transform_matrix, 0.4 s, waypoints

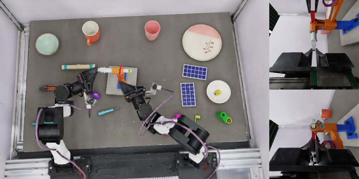R 357 31 176, 94 35 0, 1 0 -100, 13. L 425 149 170, 38 -92 6, 2 -6 -100, 12. Camera -14 -11 1441, 26 -1 -97, -5 -100 0
right matrix: 0.348 0.006 0.937 0.357 -0.937 -0.003 0.348 0.031 0.005 -1.000 0.004 0.176; gripper: 0.013
left matrix: -0.926 0.023 0.376 0.425 -0.377 -0.058 -0.924 0.149 0.000 -0.998 0.062 0.170; gripper: 0.012

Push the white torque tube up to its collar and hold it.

right matrix: 0.342 0.005 0.940 0.358 -0.940 -0.002 0.342 0.030 0.004 -1.000 0.004 0.176; gripper: 0.000
left matrix: -0.899 0.035 0.437 0.425 -0.438 -0.024 -0.899 0.151 -0.021 -0.999 0.036 0.173; gripper: 0.000
